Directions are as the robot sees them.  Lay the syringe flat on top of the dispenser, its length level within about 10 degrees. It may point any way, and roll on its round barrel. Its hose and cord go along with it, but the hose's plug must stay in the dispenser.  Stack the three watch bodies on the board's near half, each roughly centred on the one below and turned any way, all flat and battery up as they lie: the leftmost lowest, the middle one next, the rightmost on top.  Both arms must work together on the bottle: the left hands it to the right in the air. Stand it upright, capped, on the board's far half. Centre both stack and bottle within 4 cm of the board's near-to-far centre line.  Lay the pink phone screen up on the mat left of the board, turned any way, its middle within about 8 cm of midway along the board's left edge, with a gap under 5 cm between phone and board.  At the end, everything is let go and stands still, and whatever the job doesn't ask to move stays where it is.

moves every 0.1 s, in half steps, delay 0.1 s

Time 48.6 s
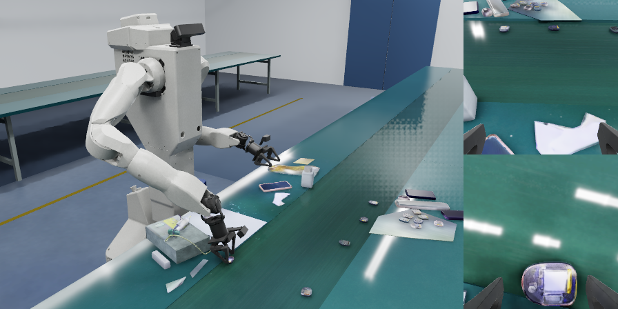C520 R501726583533594489467501406064e390621598 L557687731578537450446500416089e420675811

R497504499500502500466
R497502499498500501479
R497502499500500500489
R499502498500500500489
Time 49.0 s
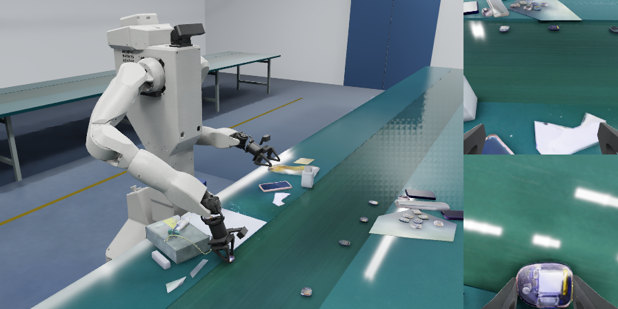C520 R501727583533594489466501406042e390621598 L557687731578537450446500416089e420675811

R499502498500500500489
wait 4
R495476512500496500504
R492450524500494500500
R484434551500488500500
R476434559500484500500
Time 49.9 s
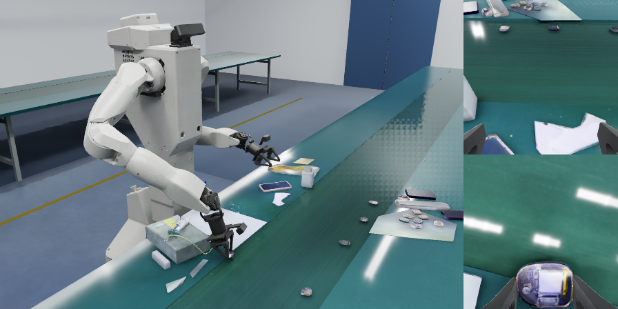C520 R500723587533594490469501405042e388619598 L557687731578537450446500416089e420675811

R474448567500482500500
R473464566498484501500
R475474565498484501500
R473482570501482502500
